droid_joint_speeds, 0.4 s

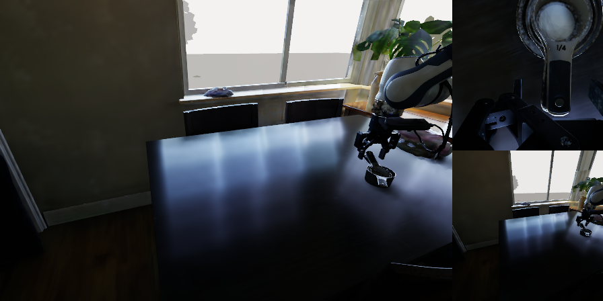R joints -54 49 30 -97 -33 138 18, 593 -308 62, 1 0 -100, 45 89 1, 74. Camera 208 516 444, 79 -43 -44, -47 -88 1

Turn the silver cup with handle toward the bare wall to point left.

[0.01, 0.02, -0.01, -0.01, -0.01, 0.03, 0.00, 0.15]
